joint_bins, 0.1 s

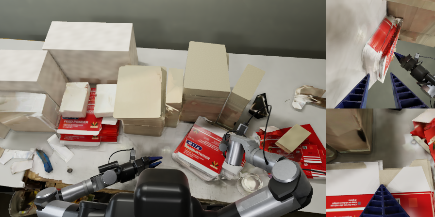R joints 48 -134 -32 -123 -57 45 17, 405 -400 99, 48 -29 -83, -50 -87 1, 0. L joints -15 60 -52 -123 116 2 65, 298 -4 73, 46 -85 -27, 34 -12 93, 41. Camera 9 -31 1242, 45 2 -89, 3 -100 0

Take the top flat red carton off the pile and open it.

130 122 123 125 129 132 136 0 128 128 128 128 128 128 128 98
